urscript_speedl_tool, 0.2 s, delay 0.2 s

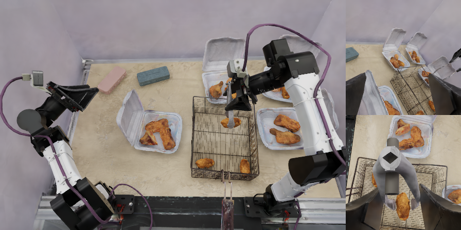R 137 647 420, -87 50 0, -3 -5 100, 49. L -301 609 457, 61 -13 78, 60 -57 -56, 87. Camera 986, -5 87 50, 100 5 0

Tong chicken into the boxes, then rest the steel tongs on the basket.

speedl(in_tool([-0.005, 0.002, 0.003, 0.00, 0.00, 0.00]), a=5) # right
rq_move(184) # right
speedl(in_tool([0.000, 0.000, 0.000, 0.00, 0.00, 0.00]), a=5) # left
rq_move(0) # left
